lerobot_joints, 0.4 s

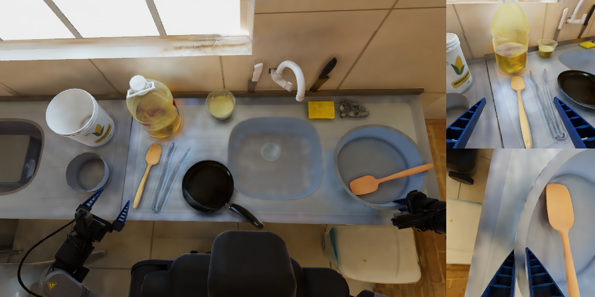R joints -67 -128 93 -90 37 -58 -57, 245 -542 90, 27 23 -93, 91 27 33, 13. L joints 27 22 69 -122 -67 -80 -37, 244 418 166, 89 -36 -26, -37 -93 0, 101. Camera 150 -15 1054, 29 7 -95, 2 -100 -7
{"right_j1.pos": -66.9, "right_j2.pos": -127.9, "right_j3.pos": 92.9, "right_j4.pos": -90.3, "right_j5.pos": 36.6, "right_j6.pos": -58.0, "right_j7.pos": -56.9, "right_grip.pos": 13, "left_j1.pos": 26.7, "left_j2.pos": 22.2, "left_j3.pos": 68.8, "left_j4.pos": -121.8, "left_j5.pos": -66.8, "left_j6.pos": -80.2, "left_j7.pos": -36.7, "left_grip.pos": 100}

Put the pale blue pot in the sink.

{"right_j1.pos": -67.2, "right_j2.pos": -128.4, "right_j3.pos": 92.8, "right_j4.pos": -90.5, "right_j5.pos": 36.3, "right_j6.pos": -57.7, "right_j7.pos": -56.9, "right_grip.pos": 0, "left_j1.pos": 26.7, "left_j2.pos": 22.2, "left_j3.pos": 68.8, "left_j4.pos": -121.8, "left_j5.pos": -66.8, "left_j6.pos": -80.2, "left_j7.pos": -36.7, "left_grip.pos": 100}
